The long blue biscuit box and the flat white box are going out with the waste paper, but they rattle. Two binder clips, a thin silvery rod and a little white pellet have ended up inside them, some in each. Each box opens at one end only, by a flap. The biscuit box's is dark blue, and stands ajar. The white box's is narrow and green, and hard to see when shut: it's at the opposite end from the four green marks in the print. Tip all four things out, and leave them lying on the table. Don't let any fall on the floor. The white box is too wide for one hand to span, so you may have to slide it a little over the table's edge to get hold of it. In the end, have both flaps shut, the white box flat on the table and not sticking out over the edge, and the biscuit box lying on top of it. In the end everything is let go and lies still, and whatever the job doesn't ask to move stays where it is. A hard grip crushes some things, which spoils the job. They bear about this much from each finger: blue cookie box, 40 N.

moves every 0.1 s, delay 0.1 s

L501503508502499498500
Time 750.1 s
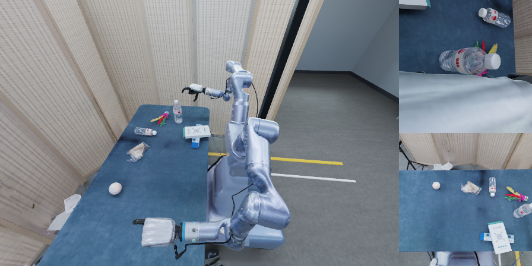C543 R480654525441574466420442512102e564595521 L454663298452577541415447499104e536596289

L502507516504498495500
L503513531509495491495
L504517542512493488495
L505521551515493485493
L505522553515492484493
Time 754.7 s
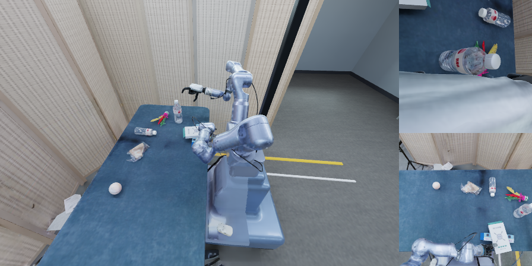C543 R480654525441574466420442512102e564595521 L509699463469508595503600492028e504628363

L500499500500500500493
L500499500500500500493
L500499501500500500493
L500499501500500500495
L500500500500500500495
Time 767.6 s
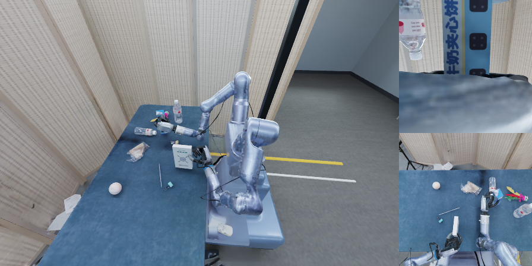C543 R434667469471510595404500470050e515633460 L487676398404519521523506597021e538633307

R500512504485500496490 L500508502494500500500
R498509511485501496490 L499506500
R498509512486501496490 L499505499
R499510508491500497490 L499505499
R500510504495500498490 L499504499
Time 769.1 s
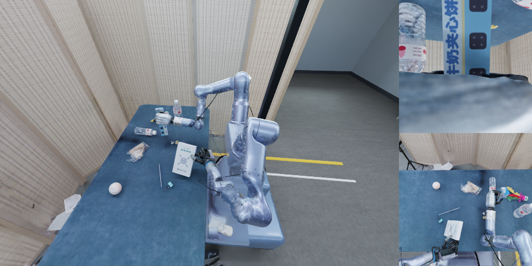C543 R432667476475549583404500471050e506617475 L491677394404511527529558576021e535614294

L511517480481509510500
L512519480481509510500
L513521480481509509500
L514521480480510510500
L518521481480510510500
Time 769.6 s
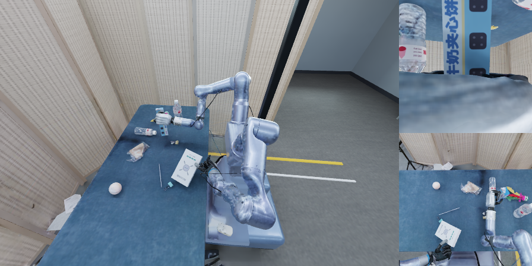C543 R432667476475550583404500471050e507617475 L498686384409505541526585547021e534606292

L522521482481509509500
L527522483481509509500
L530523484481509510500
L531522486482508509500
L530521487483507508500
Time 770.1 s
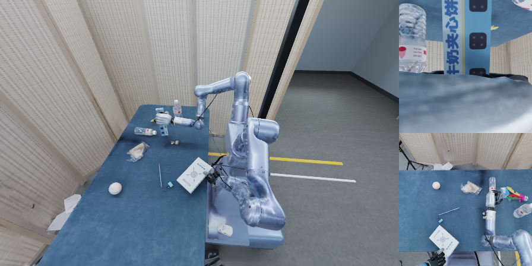C543 R432667476475550583404500471050e507617475 L511697375417506555514598510021e540607290

L521515491488505506500
L514510494492503504500
L506504498497502503500
L502501500
hold
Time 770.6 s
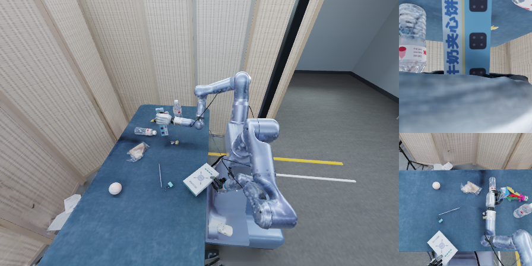C543 R432667476475550583404500471050e507618475 L519703372421508560506600494021e549612291

hold
hold
L499510500
L499521500
L500517500
L500508501
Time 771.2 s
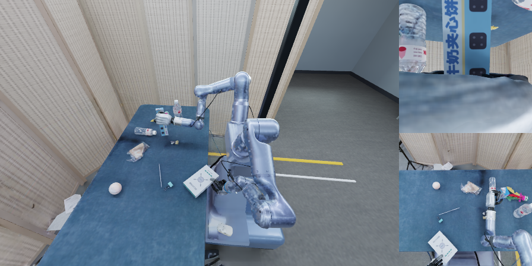C543 R432667476475550583404500471050e507618475 L519708371421508561505600493021e549614292

L500502501500500500537
L500500500500500500537
L500500501500500499518
L500500500500500499506
hold
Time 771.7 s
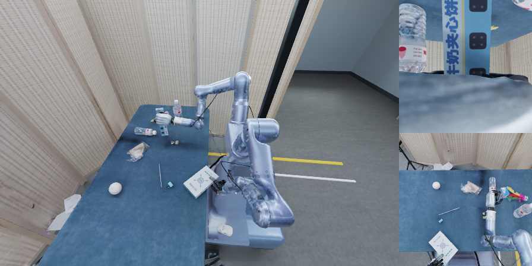C543 R432667476475550583404500471050e507618475 L519709372421508561506600494047e549616293

hold
hold
L503500497499501500508
L506500495499502499508
L512500491498504499518
L516499488497506498517
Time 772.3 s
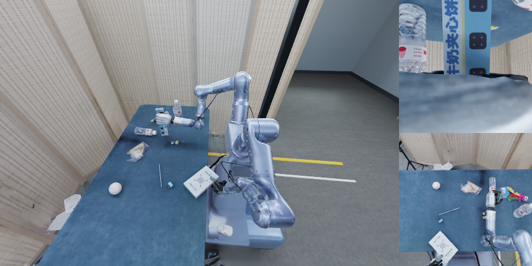C543 R432667476475550583404500471050e507618475 L521709370422510562506600492055e548614292

L514497487496508497518
L510495488495510496513
L501492492494513496508
L495491494493516495505
L491490495492517495500
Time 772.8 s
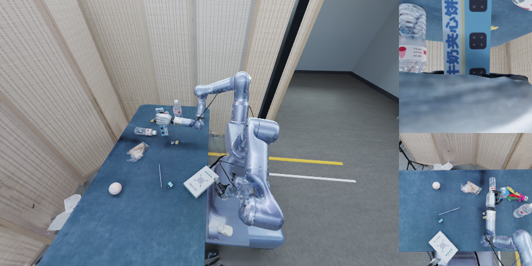C543 R432667476475550583404500471050e507618475 L525706366435520573511598483073e534604292

L490489495492517495500
L489489496492517495500
L489488497492518495500
R503498494498498498490 L488489500493516495500
R505496488497496495490 L486490503494514496500
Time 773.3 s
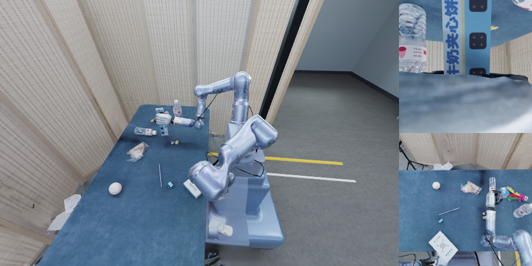C543 R433668476474550582405501470050e506616475 L521701364462536585513593466074e503588310

R510491478494492492490 L480494510496510498500
R513488470492488489490 L475497517497506499500
R515486465491486487490 L473499523
R516485463491485486490 L472499526
R517487461491485486490 L471499527
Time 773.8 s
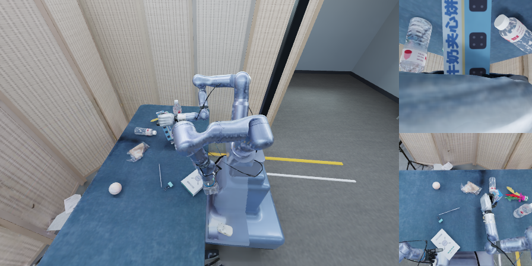C543 R440664461471566569414514451049e504602482 L509699371473543586512590459074e490577336

R516488462490485486490 L472500527
R517496462490485485490 L473500526
R517502462491485485490 L475500525
R518511461491484485490 L482500519
R517514460490484486490 L488500513
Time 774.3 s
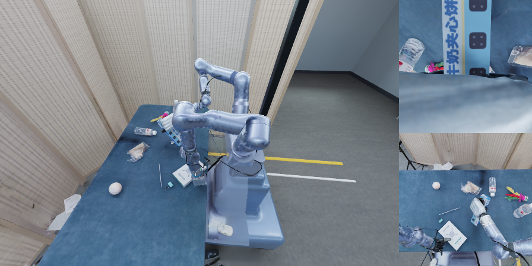C543 R449663441476584548436523427049e506584488 L495699383473542586512591459074e489574357

R517516461490484485490 L497496499
R517516462491484485490 L503493489
R517518462491484486490 L507487474
R518519461491484486490 L507483464
R519522460491484485490 L502483455
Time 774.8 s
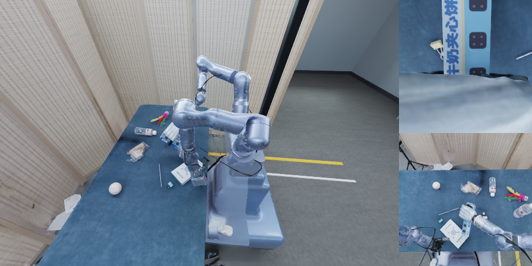C543 R458672420490596526466522408049e509585492 L496695378475542587512591459074e490571354

R519524460490484485490 L498485451
R520526461490484485490 L495487449
R521526461490484484490 L494489449
R520524461490485485490 L493490450
R520522461490486485490 L495490453
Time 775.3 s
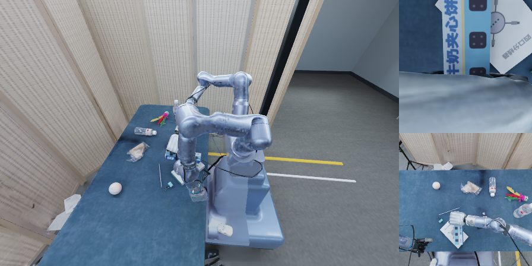C543 R467685401510599510498511401049e511609491 L495688353474542587512591459074e493565337

R517515470492490488490 L497492465
R513507477494493491490 L498494476
R506502488497497496490 L499497490
R502499494 L499499497
R501498498
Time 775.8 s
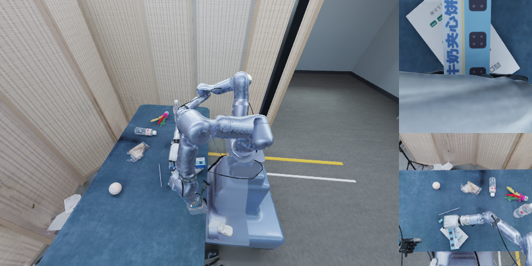C543 R473692390524597504512501401049e510622479 L494685340474543586512590459074e496563329

hold
R500498499
hold
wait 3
R500510501500500498490
R500520502500500497490
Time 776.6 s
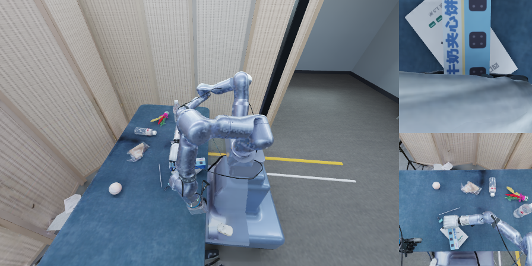C543 R473692390524597503512500401049e510622478 L494685340474543587512590459074e496563329

R503520500500499497490
R504514498500499497490
R503509498
R502505498
R502501498499499500529
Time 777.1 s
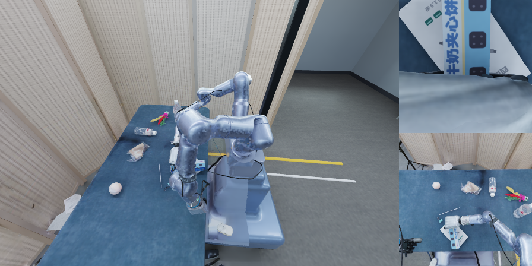C543 R473700391528596504512501401049e511626473 L494685340474543587512590459074e496563329

R501499499500499500529
R501494500500500500517
R500490500500500500507
R499482504501500500508
R499474506501499501507
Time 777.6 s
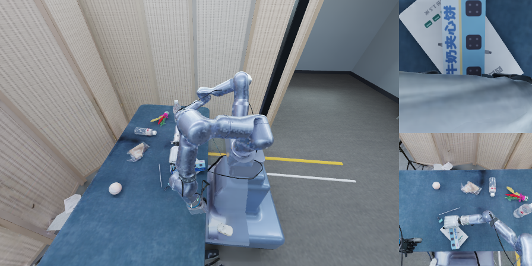C543 R473696390529596503512499401069e511624475 L494685340474543587512590459074e496563329

R497471517501499501506
R495472527501500501505
R493473535501500501505
R494474537
R495481529
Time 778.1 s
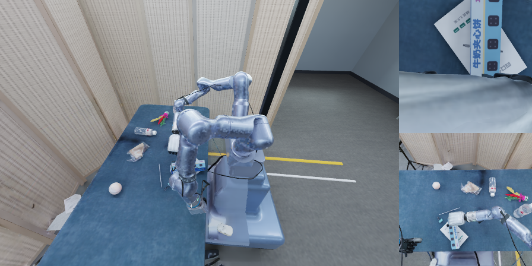C543 R471681401528596503512500401073e510615486 L494685340474543587512590459074e496563329

R498488520
R501495509
R500499503
hold
hold
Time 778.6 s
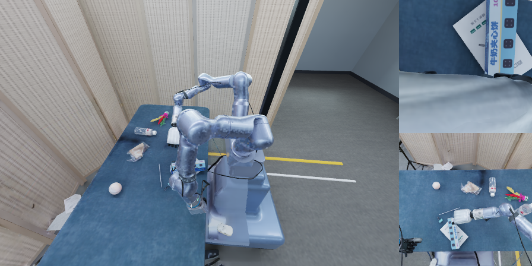C543 R470676408528596504512500401073e511611491 L494685340474543587512590459074e496563329

hold
hold
hold
hold
hold
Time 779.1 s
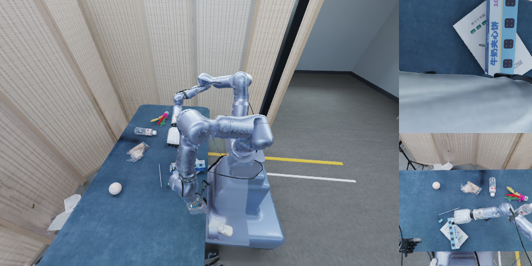C543 R470676408528596504512500401073e511611491 L494685340474543587512590459074e496563329

hold
hold
hold
hold
hold
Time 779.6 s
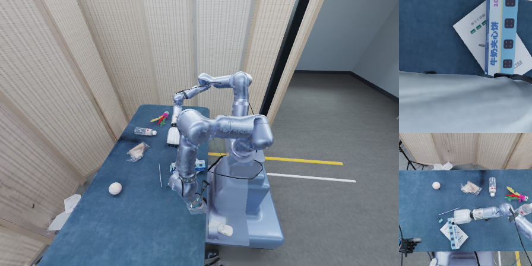C543 R470676408528596504512500401073e511611491 L494685340474543587512590459074e496563329

done
